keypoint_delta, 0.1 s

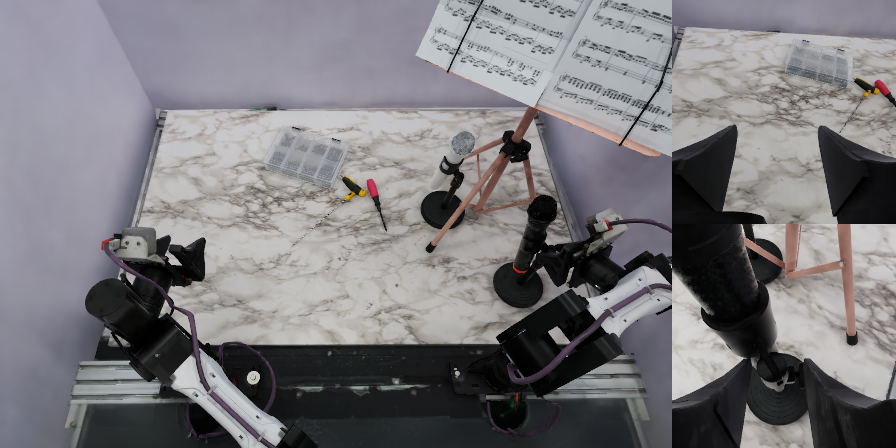R 439 780 384, -41 36 84, 90 0 44, 44. L -281 711 369, 14 5 99, 98 -15 -13, 67. Camera 963, 0 87 50, 100 0 0

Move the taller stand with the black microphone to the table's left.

R500500500504500502495500498 L500500500496501501505499499
